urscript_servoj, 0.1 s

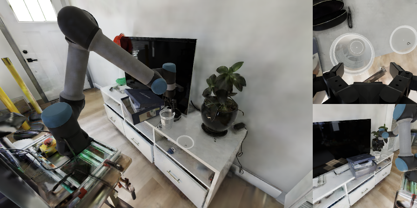R joints -229 -64 105 -132 -90 -14, 350 483 713, 0 0 -100, 82 -57 0, 85. Camera 641 -186 1200, -43 73 -52, 88 48 -5
servoj([-3.9933, -1.1094, 1.8396, -2.2990, -1.5744, -0.2464])
rq_move(0)

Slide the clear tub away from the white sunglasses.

servoj([-4.0248, -1.0455, 1.8269, -2.3470, -1.5752, -0.2827])
